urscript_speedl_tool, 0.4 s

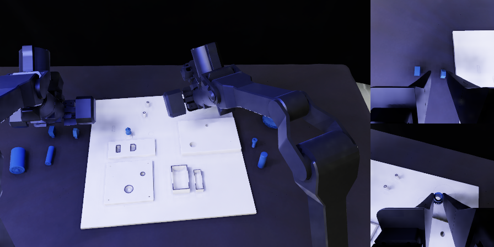R 25 638 634, -25 72 64, 93 0 37, 13. L -300 637 559, -3 87 49, 100 0 7, 25. Camera 713, 0 76 65, 100 0 0

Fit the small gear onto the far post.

speedl(in_tool([0.097, -0.205, 0.101, 0.26, -0.01, -0.27]), a=5) # right
rq_move(232) # right
speedl(in_tool([0.000, -0.001, 0.001, 0.00, -0.01, -0.01]), a=5) # left
rq_move(182) # left
